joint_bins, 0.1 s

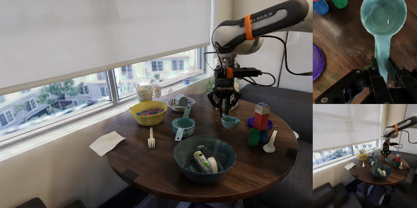R joints 1 24 -11 -87 15 97 30, 622 -39 70, -16 23 -96, 68 73 6, 20. Camera 292 604 423, 69 -61 -39, -69 -72 -9

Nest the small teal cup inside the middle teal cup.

130 128 128 130 126 127 139 1
